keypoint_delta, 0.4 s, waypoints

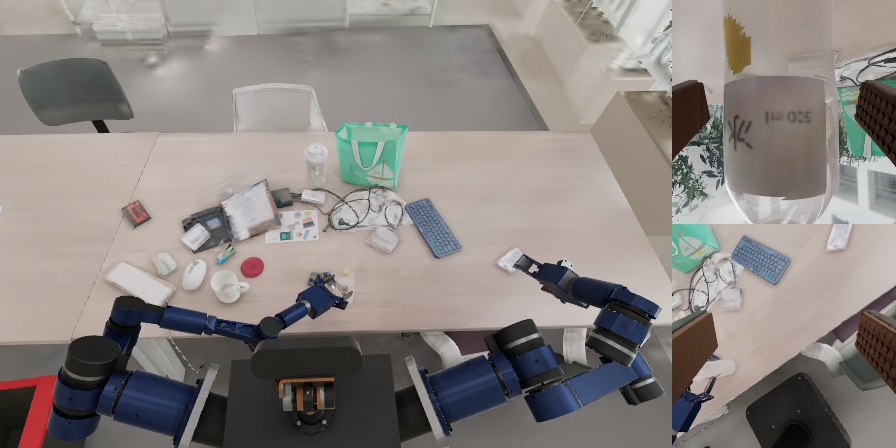R 464 851 431, -1 83 56, 79 35 -50, 75. L 35 1234 585, 63 47 62, -70 -1 71, 75. Camera 1368, 1 83 56, 100 -1 0

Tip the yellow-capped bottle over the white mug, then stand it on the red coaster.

L513510513519500481484499517
